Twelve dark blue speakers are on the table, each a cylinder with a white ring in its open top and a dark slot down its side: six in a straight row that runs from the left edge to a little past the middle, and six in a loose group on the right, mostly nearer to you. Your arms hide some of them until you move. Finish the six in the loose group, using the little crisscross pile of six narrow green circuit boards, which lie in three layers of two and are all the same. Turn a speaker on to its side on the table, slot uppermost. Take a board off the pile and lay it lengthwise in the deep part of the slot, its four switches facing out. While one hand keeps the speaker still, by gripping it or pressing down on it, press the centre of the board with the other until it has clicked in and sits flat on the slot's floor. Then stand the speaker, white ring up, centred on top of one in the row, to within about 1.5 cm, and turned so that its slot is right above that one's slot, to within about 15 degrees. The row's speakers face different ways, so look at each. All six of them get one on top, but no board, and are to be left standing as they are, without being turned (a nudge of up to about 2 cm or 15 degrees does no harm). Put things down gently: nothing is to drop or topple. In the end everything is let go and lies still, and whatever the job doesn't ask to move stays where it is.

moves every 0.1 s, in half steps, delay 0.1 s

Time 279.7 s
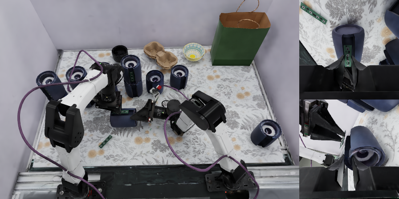C557 R471722369401496516503591540018 L459717372487599492503509600016

R500494496 L494504499
R500494496 L498504496
R500496496 L499508497
R500494496 L500512496496500502490
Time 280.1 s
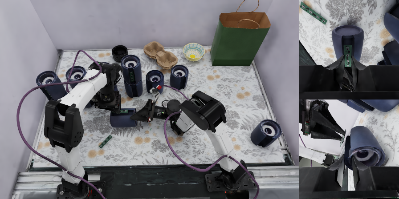C557 R471722369401496516503591540018 L458717372488599491501509600016

R500494496 L499516495494500503490
R500494496 L499522495494500503490
R500496496 L499522495492502505490
R500494496 L499520495494502503490
R500496496 L499516495
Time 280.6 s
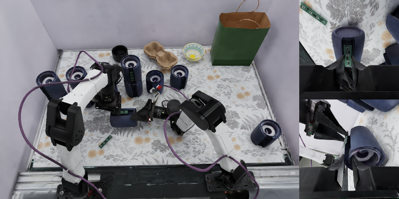C557 R471722369401496516503591540018 L458720372487598488500512599016

R500496496 L500510496
R500494496 L500506496
R500494496 L500506496
R500496496 L499506497
R500494496 L499506497
R500496496 L500506496
R500494496 L500504496
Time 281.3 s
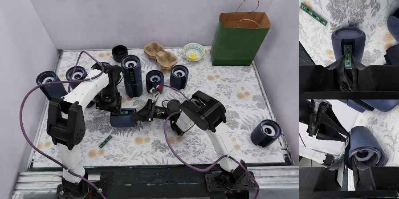C557 R471722369401496516503591541018 L458721372487598487500513599016

R499496497 L499504497
R499494497 L499502497
R499494497
R499494497
R499496497
R499496497 L498502499500500500514
R498494499 L498500499500500500506
R498494499 L498500499500500500505
R498494499 L499500495
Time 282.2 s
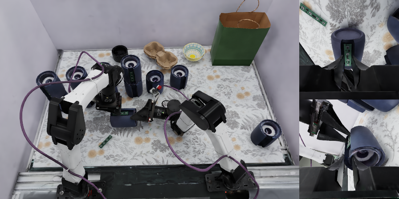C557 R471722368401496516503591541018 L458721372486598487500513599020

R498494499 L500500496
R498494499 L500500496
R498496499 L499500497
R498494499 L498500496
R498494499 L499490497503500499500
R499494497 L499478497505502499500
R499494497 L499470497508500498500
R499494497 L498460499512500495500
R499494497 L498460499511500497500
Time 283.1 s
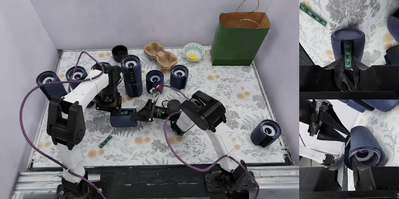C557 R471722368401496516503591541018 L458721372487598488500512599020

R498494499 L498462499511500497500
R498496499 L501466498508500498500
R498494499 L501470503508500498500
R498496499 L501474505509500496500
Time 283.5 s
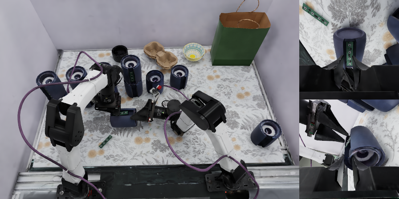C557 R471722368401496516503591541018 L457719371487598488500512599021

R498496499 L502474508511500497500
R498496499 L502476508511500497500
R499496497 L502480508508500498500
R498496499 L502490508505500499479
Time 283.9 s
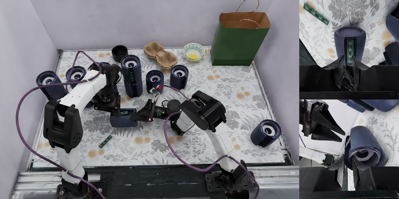C557 R471722368401496516503591541018 L457717371487599491500509600021

R500494500 L502498508503500499479
R500494500 L502500508503500499488
R500496500 L502500508
R500496500 L502500508
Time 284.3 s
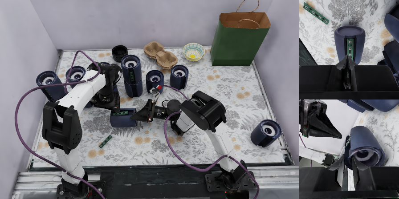C557 R471722368401496516503591541018 L457716371488599492500508600000

R500496500 L502500508
R500496500 L500510507499500502500
R500496500 L501518505495500501500
R500494500 L501530503491500504500
R500496500 L501542503488500505500
R500494500 L500550500485500505500
R500496500 L498552499487500506500
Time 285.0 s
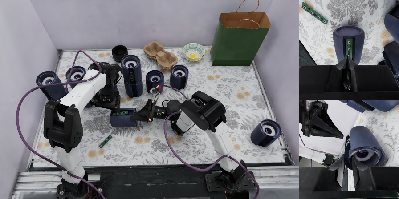C557 R471722368401496516503591541018 L457718372487599490500510600000

R500496500 L499548497488500505500
R500494500 L498546496489500503500
R500496500 L497540494491500504500
R500496500 L496538491491500504500
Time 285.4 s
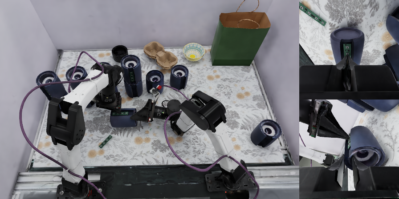C557 R471722369401496516503591540018 L458721373487598489500511599000

R500494500 L495536488488502505500
R500494500 L494536487488500505500
R500496500 L494536487488500505500
R500496500 L495534485488500505500
